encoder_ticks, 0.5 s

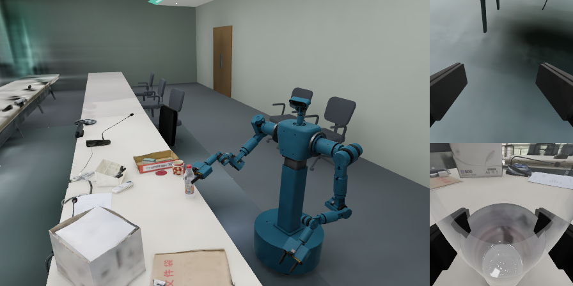R joints 151 -95 48 60 -1 -46 -142, 817 -186 124, 93 22 -30, 23 -97 -1, 62. L joints -80 -89 104 -101 18 45 -23, 536 423 -261, 75 1 -66, 3 -100 2, 72. Torso joints 58. Base. Camera 1618 1242 975, -54 -77 -34, -82 58 0
3764,972,2591,2727,2034,1526,432,62,1137,1035,3236,899,2248,2555,1782,72,58,0,0,2048

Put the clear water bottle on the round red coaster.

3777,972,2591,2735,2047,1504,426,57,1137,1035,3236,899,2248,2555,1782,72,58,0,0,2048
